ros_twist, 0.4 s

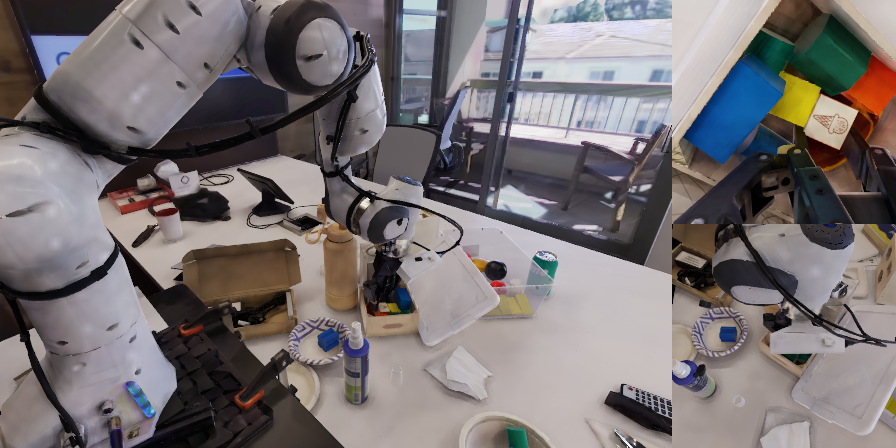R 562 -28 46, -9 11 -99, -99 3 10, 32. Camera -17 -483 632, 62 65 -43, 71 -70 -3

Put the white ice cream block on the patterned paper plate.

twist: {linear: {x: -0.046, y: -0.004, z: 0.147}, angular: {x: -0.08, y: -0.02, z: 0.16}}
gripper: {position: 0.020}
